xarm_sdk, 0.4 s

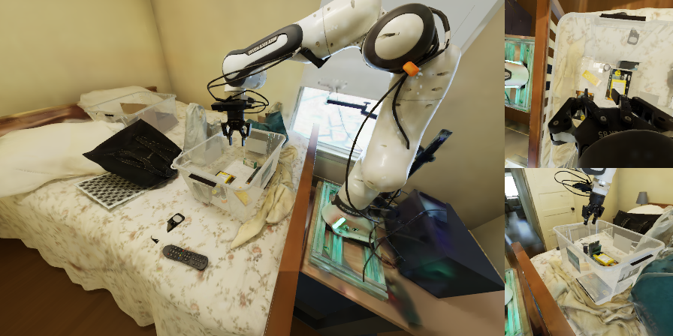R 541 23 322, -21 26 -94, 97 17 -17, 58. Camera 223 556 679, 31 -72 -63, -89 -44 7
arm.set_servo_cartesian([540.7, 23.4, 322.1, -170.1, -16.5, 97.3])
arm.set_gripper_position(564)

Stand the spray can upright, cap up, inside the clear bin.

finish()
